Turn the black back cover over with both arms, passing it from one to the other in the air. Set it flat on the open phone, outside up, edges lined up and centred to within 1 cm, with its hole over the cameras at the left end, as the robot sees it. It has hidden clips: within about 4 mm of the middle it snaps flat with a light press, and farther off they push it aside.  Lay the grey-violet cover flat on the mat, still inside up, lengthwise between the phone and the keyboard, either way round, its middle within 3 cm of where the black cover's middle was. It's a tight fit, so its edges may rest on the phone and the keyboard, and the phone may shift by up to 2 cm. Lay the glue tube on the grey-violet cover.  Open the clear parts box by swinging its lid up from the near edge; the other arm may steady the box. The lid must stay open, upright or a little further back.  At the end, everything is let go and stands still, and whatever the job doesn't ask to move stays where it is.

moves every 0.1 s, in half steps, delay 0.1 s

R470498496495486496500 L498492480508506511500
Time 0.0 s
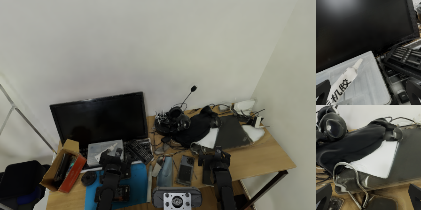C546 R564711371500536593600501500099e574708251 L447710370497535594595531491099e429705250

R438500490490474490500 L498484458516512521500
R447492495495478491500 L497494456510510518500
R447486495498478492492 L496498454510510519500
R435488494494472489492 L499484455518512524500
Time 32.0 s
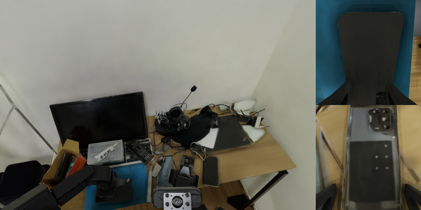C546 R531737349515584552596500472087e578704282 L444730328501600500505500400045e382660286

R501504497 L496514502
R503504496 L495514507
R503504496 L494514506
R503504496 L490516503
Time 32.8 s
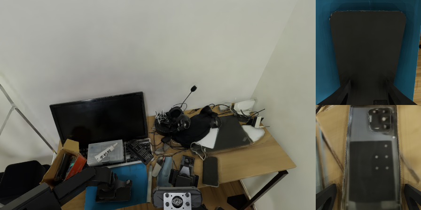C546 R531737349515584552596500472087e578704282 L443733328501600500505500400045e382660288

R503504496 L499506498
R503504496 L497504499
R503504496 L501504497
R503504496 L501504497
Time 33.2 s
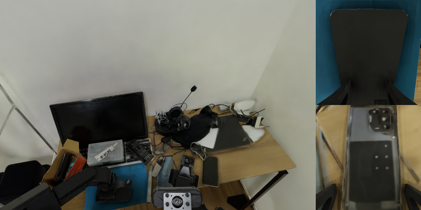C546 R531737349515584552596500472087e578704282 L443733329501600500505500400045e382660288

R503504496 L501504497
R503504496 L501504497
R501504497 L501504497
R503504496 L501504497
R503504496
R503504496499500498470 L501472497
R503504496499500498470 L500442500
R504504498500500500481 L505444504
R505504497500500500483 L493438533506502499500
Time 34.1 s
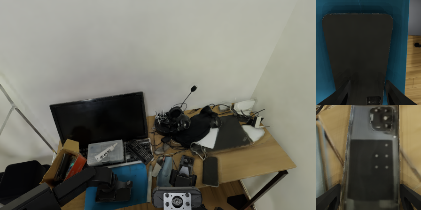C546 R530737349515584552596500472075e578704281 L444730326500600497504497400045e382659288

R505504497499500498483 L486430553e488448532
R505504497497502499483 L483432561510498501500e490442535
R506490499e497504490 L474446566508498502500
R504474500e499502494 L477460563
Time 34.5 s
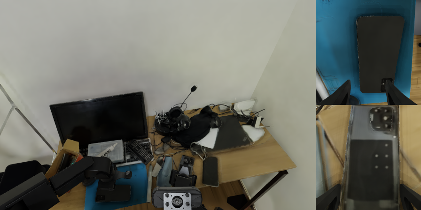C546 R530736348515585551596499473075e578704281 L444720334502600499503499400045e381652293

R503464501 L478460580
R490450507506492503490 L482458589505488502500e511458549
R481438515509484504490 L492462586504484500500e514458551
R479430520514482504490 L485464581503484501500
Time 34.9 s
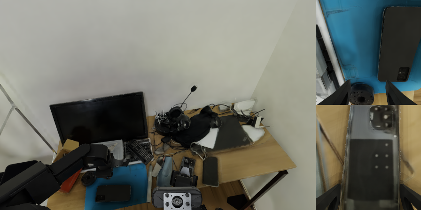C546 R530735345515587547596497474075e578704280 L439715346500600499507499400045e383647299

R468434524514472504490e508494514 L486474578502472499506
R456436528514462504490e510492518 L488480579503464501506
R453444523511462508490 L490480574504462500506e515472535
R458444523513462507490 L493478567505464497500e512466535
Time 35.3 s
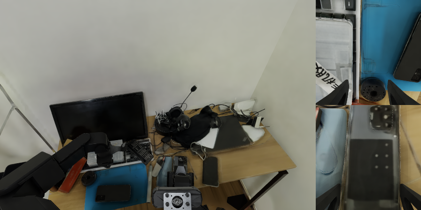C546 R523730345504588548600498495075e580703281 L437713359500600498528498404051e386645306

R459440525514460504490 L487480560504466503505
R453440523514458504490 L493488554502464499500
R452442524515458506490 L499490553503464496506
R453444523515458506490 L496484556504462498500e516478530
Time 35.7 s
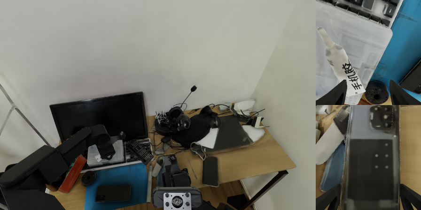C546 R515726345489587547597500523075e584701286 L435713369499600498552499414056e389642311

R454448520514458504490 L493482558504462498505e517472532
R456450519512460505490 L489478560505466502500
R454454520512460505490 L499486537504480498500
R456458519514460504490 L503482519504494498500
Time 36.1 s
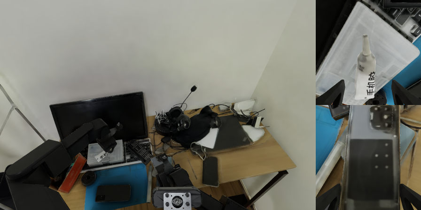C546 R506723345474587542587502550075e587697293 L433714377499600499572500430061e392641315

R456464519511458503490 L504480512e501470511
R458472518510460501490 L504480512e500466513
R462476523512462501490 L497478511
R459480517510460501490 L499480510
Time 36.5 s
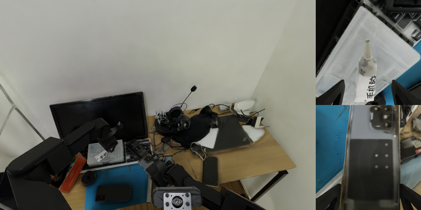C546 R497721345460585534568503573075e588693300 L434714378499600499572500431061e393638317

R460482519510460501490 L502484508
R461482521509460500490 L501486506
R460482522507462501490 L501492502e501472511
R455480522508462502490 Le501470511
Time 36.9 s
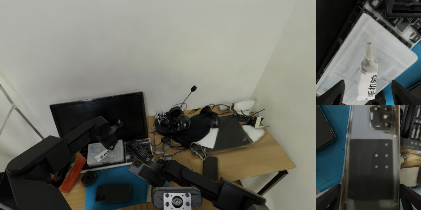C546 R490722344452585521545503589075e587688308 L435711380501600500573499431061e393637318

R467478518508476502490 L487500498
R467478515508478502490 L491504496
R465480507506472503490 L498504496
R463478516508474502490
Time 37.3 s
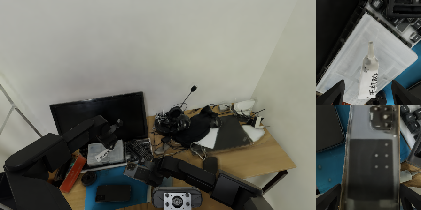C546 R485723344449585512527503596075e585684314 L434711380500600501572500431061e393634318

R474472519509486504490 L501504497
R478476514506488503490 Le505480509
R477478508506484503490 Le506476511
R473476513508482502490 L496494505
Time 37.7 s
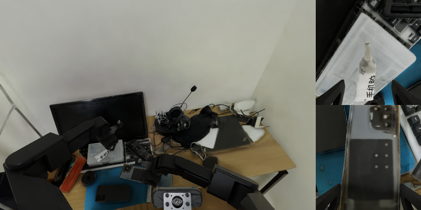C546 R482724345447585507517503599075e582681318 L434712379500600500573500431061e393633319

R471472513507482505490
R473474513507482505490
R477478512508486502490
R482476512508492502490
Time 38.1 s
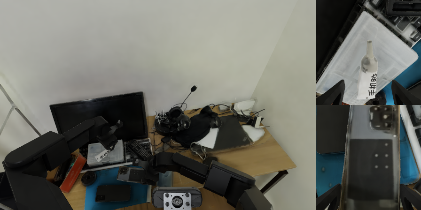C546 R479724345446584502507502600075e579679321 L434712379500600500572500431061e394632320

R485474510506494503490
R490474510506496503490
R488472511506496503490
R487472509506496503490
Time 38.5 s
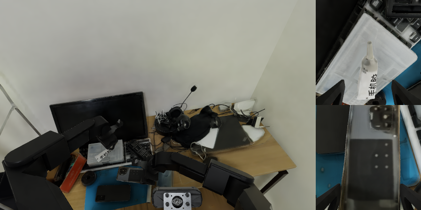C546 R478724345447585501505503600075e578678322 L434711379500600500572500431061e394631320

R488472511506496503490
R489476506506496503490
R493486499
R495492496
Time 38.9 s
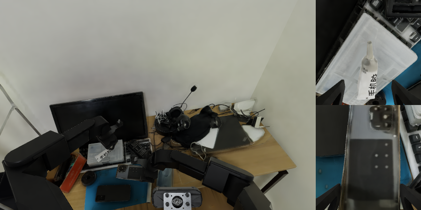C546 R477722347446584502505500600075e578677324 L434711379500600500572500431061e394631320

R497496499
hold
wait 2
R473508508500492500490 L500514496499508498492
R445518516500484500490 L499530494499514498492
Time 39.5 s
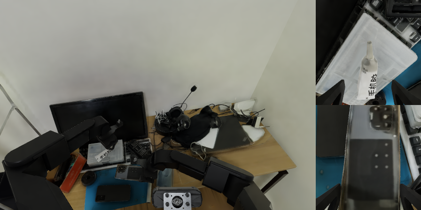C546 R476721346445583502502500600075e577677324 L435711379501600501572500430059e394631320

R452522524498490496490 L490532494499510503495
R462530530499492494490 L488532495
R462538530499488494490 L497536490
R467536532499494494490 L499536489
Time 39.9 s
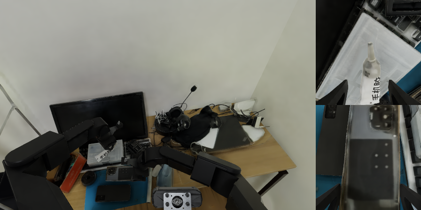C546 R465723348444583495489499599075e565673329 L433714380502600502568500427053e394632320

R466526525498494496490 L504536491
R477532521498494496490 L506534494
R485538526498498492490 L505532493
R489526517 L504528491
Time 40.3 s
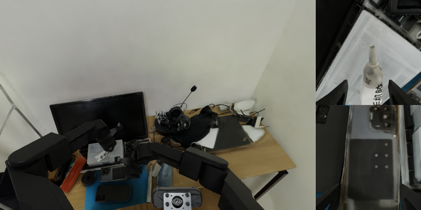C546 R456727351445583491482499598075e554669332 L433718380502600502569500427053e395633320

R500526513 L504522491
R510530510 L505518493
R513532507 L507516492
R508522502 L507516492
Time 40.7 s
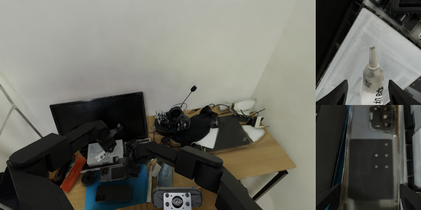C546 R455730353446584491482499598075e550668333 L433719380501600502569500427053e395634321

R506522499 L507516492
R506526499 L507516492
R506530499 L505512493
R506530499 L501506497
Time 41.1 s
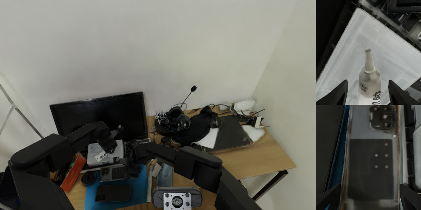C546 R455732354446584491482498598075e549668333 L433720379501600501568500427053e395635321

R507524496
R507520496
R507518496
R507516496
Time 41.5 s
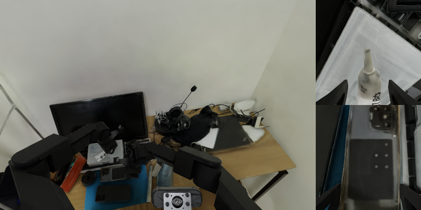C546 R455733354446584491482498598075e548668333 L433721379501600501568500427053e396635321

R507516496499500498514
R507516496499500498509
R506514494496502497507
R505512497
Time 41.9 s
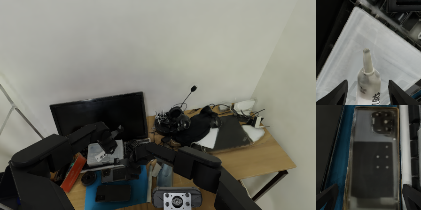C546 R455733354446584491480498598083e548668333 L433721379501600500568500427053e396635321

R504510498
R504510500
R504508500
R504506500
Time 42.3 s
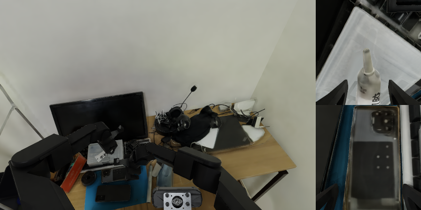C546 R455734353446584491481499598083e548668333 L433721379501600500568500427053e396635321

R504506500
hold
hold
hold
R500484500 L500500500500500500460
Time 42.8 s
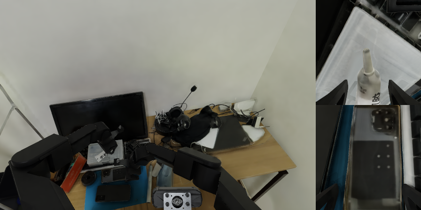C546 R455735353447584491481499598083e548668332 L433721379501600500568500427053e396635321

R501468502 L500500500500500500460
R505440502 L500500500500500500474
R511416503503498505500 L500500500500500500486
R508420507507496508500 L500500500500500500487
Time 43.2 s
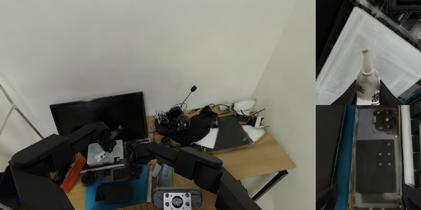C546 R458731352449585489483503599083e551669333 L433721379501600500568500427026e396635321

R527436508507496508500 L503484496500504500487
R549442510506496506500 L505468493500506500490
R569446515507498505500 L507454492502508499490
R545456512506498503500 L504458498504506498490
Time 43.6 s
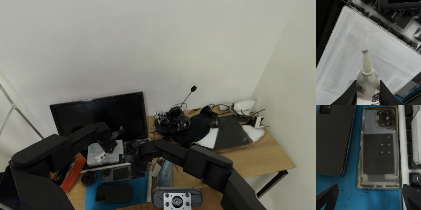C546 R466724352448585489483503599083e561669333 L435720377500600499565499424026e395635321

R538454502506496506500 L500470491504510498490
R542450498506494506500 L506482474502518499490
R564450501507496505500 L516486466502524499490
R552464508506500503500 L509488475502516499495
